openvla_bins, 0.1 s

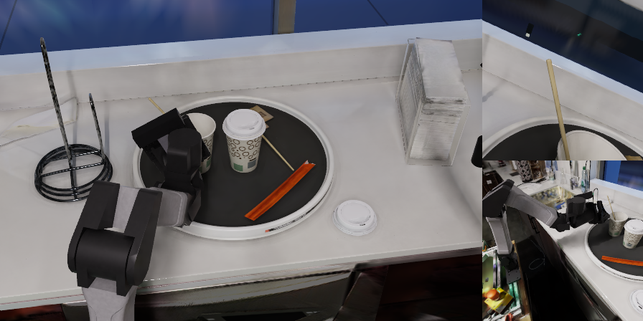R -124 -32 1268, -25 -58 78, 88 -46 -5, 52. Camera 965, 0 -74 -67

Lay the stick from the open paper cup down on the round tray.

126 122 133 131 128 126 180
